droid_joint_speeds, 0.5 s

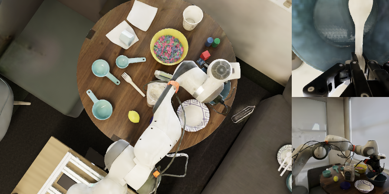R joints -8 36 -1 -71 0 121 -2, 782 -121 62, 23 -3 -97, 12 99 -1, 12. Camera 346 -30 1481, 12 8 -99, 55 -83 0

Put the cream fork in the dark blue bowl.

[0.02, 0.01, -0.02, 0.02, 0.01, -0.02, 0.00, 0.69]
